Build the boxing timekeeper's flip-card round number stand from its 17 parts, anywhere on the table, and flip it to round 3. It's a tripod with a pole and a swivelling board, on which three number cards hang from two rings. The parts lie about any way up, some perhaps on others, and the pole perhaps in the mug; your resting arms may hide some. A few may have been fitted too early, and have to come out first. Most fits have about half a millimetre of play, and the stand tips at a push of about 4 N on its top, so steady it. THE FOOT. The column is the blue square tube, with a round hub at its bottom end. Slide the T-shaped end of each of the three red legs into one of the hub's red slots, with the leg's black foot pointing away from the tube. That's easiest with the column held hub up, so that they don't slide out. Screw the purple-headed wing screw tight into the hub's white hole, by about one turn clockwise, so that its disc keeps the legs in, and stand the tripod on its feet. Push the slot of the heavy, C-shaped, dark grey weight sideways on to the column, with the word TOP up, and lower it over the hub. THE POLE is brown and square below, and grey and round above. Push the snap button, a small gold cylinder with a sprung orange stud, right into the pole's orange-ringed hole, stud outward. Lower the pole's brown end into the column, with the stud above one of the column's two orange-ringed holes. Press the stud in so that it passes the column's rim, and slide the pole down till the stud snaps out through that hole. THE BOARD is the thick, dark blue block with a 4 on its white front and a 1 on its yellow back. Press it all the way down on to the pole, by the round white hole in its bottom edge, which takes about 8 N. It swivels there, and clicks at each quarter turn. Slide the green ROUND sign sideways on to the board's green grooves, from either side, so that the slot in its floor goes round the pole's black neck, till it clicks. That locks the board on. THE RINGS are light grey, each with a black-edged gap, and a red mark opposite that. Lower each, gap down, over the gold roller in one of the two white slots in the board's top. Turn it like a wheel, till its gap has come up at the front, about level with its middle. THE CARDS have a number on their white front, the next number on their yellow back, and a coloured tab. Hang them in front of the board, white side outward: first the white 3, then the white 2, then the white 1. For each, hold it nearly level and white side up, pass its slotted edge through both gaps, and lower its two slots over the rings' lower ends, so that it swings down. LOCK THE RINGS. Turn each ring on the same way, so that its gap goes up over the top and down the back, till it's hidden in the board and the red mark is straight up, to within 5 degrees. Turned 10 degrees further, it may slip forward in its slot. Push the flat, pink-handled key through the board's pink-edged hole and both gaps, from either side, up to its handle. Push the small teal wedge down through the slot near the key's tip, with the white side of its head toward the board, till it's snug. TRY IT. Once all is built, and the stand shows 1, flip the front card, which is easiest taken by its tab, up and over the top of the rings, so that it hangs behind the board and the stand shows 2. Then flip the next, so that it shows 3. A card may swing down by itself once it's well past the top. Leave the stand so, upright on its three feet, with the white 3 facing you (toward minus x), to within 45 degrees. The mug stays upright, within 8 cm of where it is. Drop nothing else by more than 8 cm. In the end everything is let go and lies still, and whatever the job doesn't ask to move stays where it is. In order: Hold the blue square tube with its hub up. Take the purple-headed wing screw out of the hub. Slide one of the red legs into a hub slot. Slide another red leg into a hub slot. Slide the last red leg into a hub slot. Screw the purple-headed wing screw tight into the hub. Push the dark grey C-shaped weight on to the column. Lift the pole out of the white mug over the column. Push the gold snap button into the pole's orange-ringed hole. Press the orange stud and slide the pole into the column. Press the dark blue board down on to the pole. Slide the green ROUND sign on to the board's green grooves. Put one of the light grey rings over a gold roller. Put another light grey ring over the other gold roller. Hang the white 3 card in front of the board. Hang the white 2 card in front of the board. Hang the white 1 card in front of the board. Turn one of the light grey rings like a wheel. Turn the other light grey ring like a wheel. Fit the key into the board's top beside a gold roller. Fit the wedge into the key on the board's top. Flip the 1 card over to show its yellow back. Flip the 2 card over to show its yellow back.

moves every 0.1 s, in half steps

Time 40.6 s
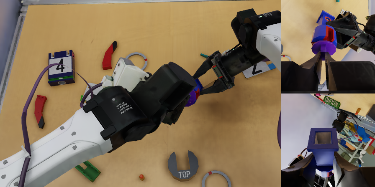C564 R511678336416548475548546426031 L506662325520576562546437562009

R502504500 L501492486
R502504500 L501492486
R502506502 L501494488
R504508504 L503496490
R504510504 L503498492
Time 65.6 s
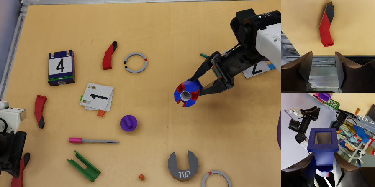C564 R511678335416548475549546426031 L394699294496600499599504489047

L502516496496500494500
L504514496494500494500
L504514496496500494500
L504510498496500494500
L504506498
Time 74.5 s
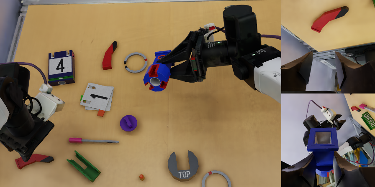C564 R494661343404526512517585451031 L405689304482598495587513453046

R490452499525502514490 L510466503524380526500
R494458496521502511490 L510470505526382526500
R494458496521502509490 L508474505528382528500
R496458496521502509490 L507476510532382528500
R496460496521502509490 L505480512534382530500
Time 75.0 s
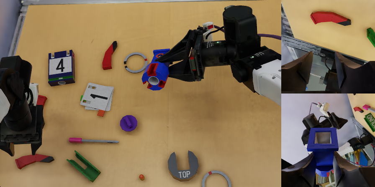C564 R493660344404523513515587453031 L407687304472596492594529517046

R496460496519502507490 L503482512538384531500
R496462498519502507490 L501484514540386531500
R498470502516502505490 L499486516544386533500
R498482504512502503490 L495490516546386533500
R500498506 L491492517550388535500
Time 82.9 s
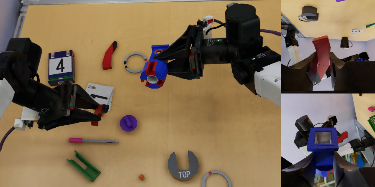C564 R493655343403519515512591460031 L460664317557582494499509600024

L634338499490516404490
L628332499487516403490
L617336508486516405490
L609340515486518407490
L588376532487514425490
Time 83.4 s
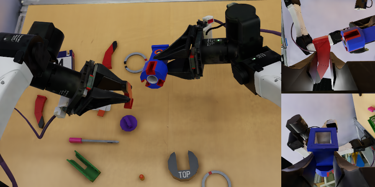C564 R493655343403519515512591460031 L479645319585550483514510598024

L571410547488510443490
L547442549491506460490
L535458546494504472490
L526456526499502478490
L521450509499502478490
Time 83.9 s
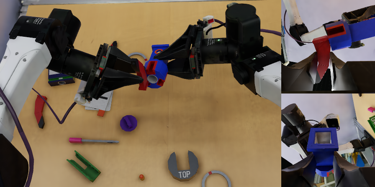C564 R493655343403519515512591460031 L485644328589540479517514598024

L518446499501502478490
L518446499501502478490
L518446499501502478490
L518446499501502478490
L516450497501502480490
L512460497499502482490
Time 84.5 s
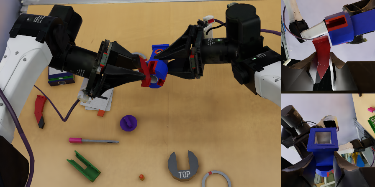C564 R493655343403519515512591460031 L487640328591536478519511598024

L506474498497500488490
L502484500497500492490
L500492500
L500496498
hold
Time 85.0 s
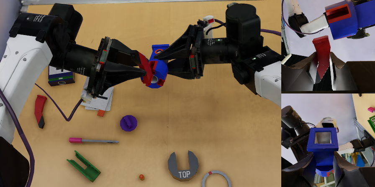C564 R493655343403519515512591460031 L487637328593531478519511597024

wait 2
L500504502500498500490
L502504506500496500490
L502506506
L502508502498496500490
L502508502
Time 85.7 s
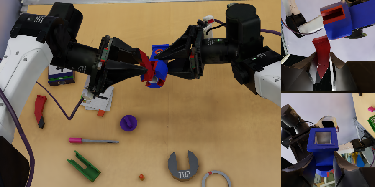C564 R493655343403519515512591460031 L488638330593531479518512598024

L502508502
hold
L500504500
L500504500
L498504500
L498504500
L498504500
L498504500
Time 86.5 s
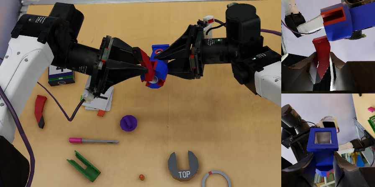C564 R493655343403519515512591460031 L488638330593530479517514597024

L498504500
L498504498
L498504500
hold
hold
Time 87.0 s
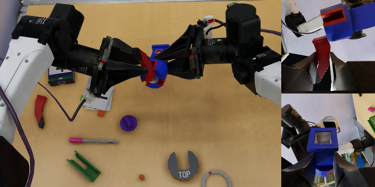C564 R493655343403519515512591460031 L488638330593529479518513598024

hold
L496502496
L489500493502498502490
L491502493
L495502492
L494500496
L492500501
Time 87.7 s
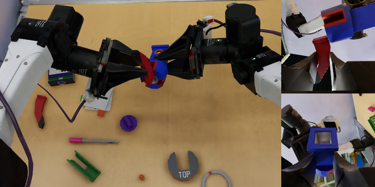C564 R492655343403519515512591460031 L488638329593529480518512598024

L492500501
L492498503
L496496502
L500496500
L502496500
L504496500
L502498500
L502502498
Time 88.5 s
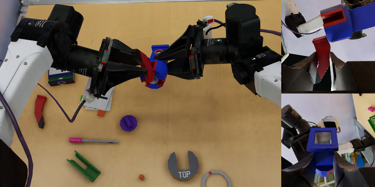C564 R493655343403519515512591460031 L488638329593529480517512598024

L496502502
L492502507
L492502507
L496502504
L496502504
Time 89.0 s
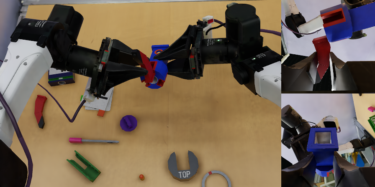C564 R493655343403519515512591460031 L488638329594529480517512598024

L496502504
L496500504
L496500504
L496500506
L498504506
L498508506
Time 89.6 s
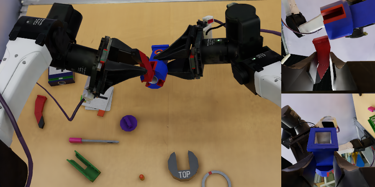C564 R493655343403519515512591460031 L488637329593530480517511598024

L498508506
L500506504
hold
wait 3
L501502508
L503506514502498502490
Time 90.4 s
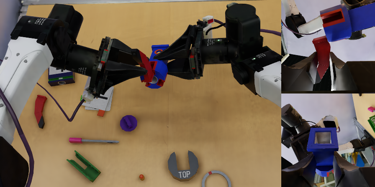C564 R493655343403519515512591460031 L488639330593530480517512598024

L503508520
L506510524
L503508520
L503508518
L503508516
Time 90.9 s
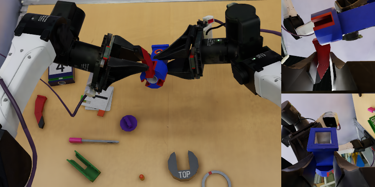C564 R492655343403520515512591460031 L488640333593531480517511598024

L503508516
L503508518
L503510518
L503508516
L503508512
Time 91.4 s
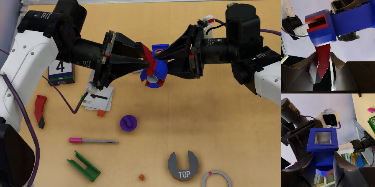C564 R493655344403520516512591460031 L489641335593531480517511598024

L501506508
L500506506
L500506506
L500506506
L500504506
L500504504
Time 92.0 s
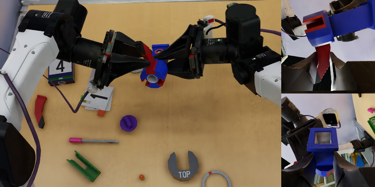C564 R493655344403520516512591460031 L489641336593531481517511598024

L500504502
hold
hold
L500502500500500502518
L500502500500500502518
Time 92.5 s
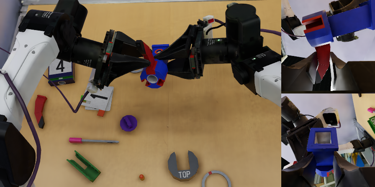C564 R493655343403519515512591460031 L489641336593531481517511598032

L500502500500500502516
hold
R500500506
R500500506
R500500506
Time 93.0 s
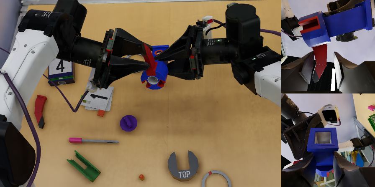C564 R493655343403519513512591460031 L489641336593531481516511598041

R500502506 L485496491498502502500
R500500506 L471492484496504502500
R500500506 L451494493508506503506
R500500506 L438498502520506505506
R500500506 L433538511557510512500
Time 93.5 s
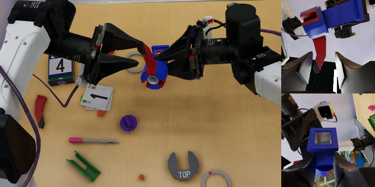C564 R493655343403519514512591460031 L482641339592534483516505599046

R500500504 L431576515588514520500
R513534491493502486490 L425598511604518527500
R526568476484502475490 L418606510612520532500
R531594448479498463490 L408592510619520536500
R531606420477492457490 L405580512621520540500
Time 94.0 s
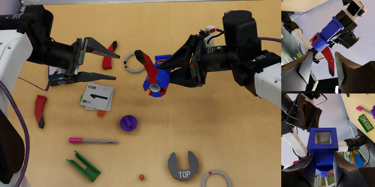C564 R494665340406531513522585453031 L467660343585553499525461589046

R529594400481484457490 L399576517619522546500
R526578388485478461490 L393578523618522552500
R522564380489472463490 L386582528612522559500
R515560369490466465490 L380580528611522565500
R513554361492460464490 L374574529605522573500
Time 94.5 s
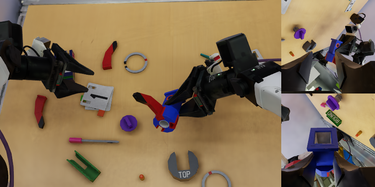C564 R499681323417555500547572449031 L446676345568567528547430553046

R516552359492456464490 L370568529602524579500
R524548356494452466490 L366558527596524588500
R528544354494448466490 L361554525592522592500
R538540351496442466490 L359548520583522599500
R542536349498436464490 L357540516577522603500
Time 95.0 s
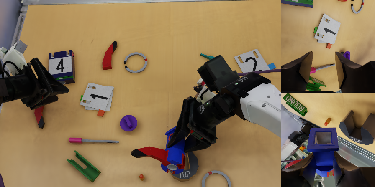C564 R500690302434573480574559467031 L423690345540573555581444517046

R552530350502430464490 L360532509567520608500
R560528352504424464490 L364526499560520610500
R571522363504420466490 L385518490549516599500
R578520372504418466490 L403510487540514587500
R583516388506416466490 L440512496528510560500
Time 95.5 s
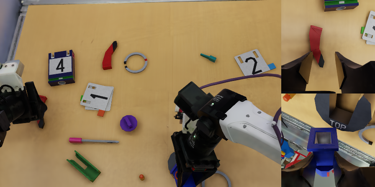C564 R506696282462586467589544511031 L405700339509571570599488499046

R586510402508416467490 L470516504517508537500
R587504418508414469490 L485506511511506521500
R588498434508414469490 L493502511511504515500
R587494450510412469490 L494502506509504511500
R584490462512412471490 L498504504507504510500
